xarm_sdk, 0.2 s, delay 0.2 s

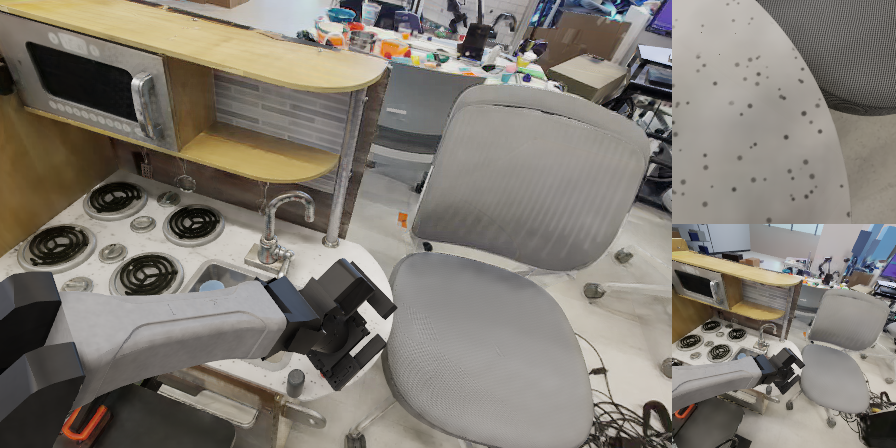R 519 -346 47, 48 -32 -82, -55 -83 0, 74. Camera 216 -368 636, 72 14 -68, 31 -94 14
arm.set_servo_cartesian([519.4, -345.7, 47.0, 179.9, -35.1, -33.6])
arm.set_gripper_position(849)

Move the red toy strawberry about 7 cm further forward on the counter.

arm.set_servo_cartesian([521.4, -352.2, 25.7, 179.8, -36.1, -34.1])
